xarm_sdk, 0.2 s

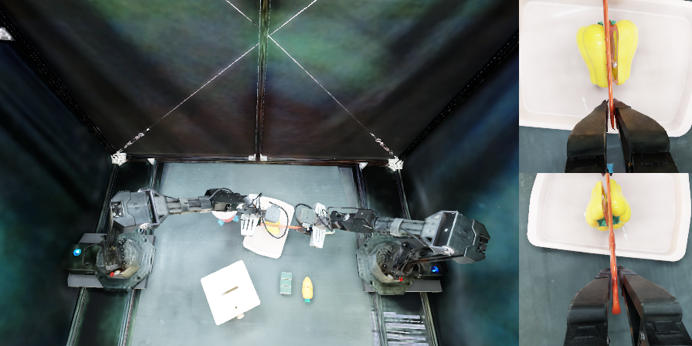R 120 -154 59, 11 65 -75, 99 -16 0, 4. L 144 -8 31, -7 -35 -93, -99 17 1, 2. Camera -163 7 1121, 43 -1 -90, 1 -100 2
right.set_servo_cartesian([120.5, -154.4, 59.3, 179.7, -41.0, 80.9])
right.set_gripper_position(56)
left.set_servo_cartesian([143.7, -7.7, 30.7, 179.5, -21.1, -99.5])
left.set_gripper_position(29)

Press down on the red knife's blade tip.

right.set_servo_cartesian([120.1, -153.8, 61.6, 179.8, -41.0, 80.7])
right.set_gripper_position(0)
left.set_servo_cartesian([144.3, -8.2, 32.0, 179.9, -21.2, -99.6])
left.set_gripper_position(335)
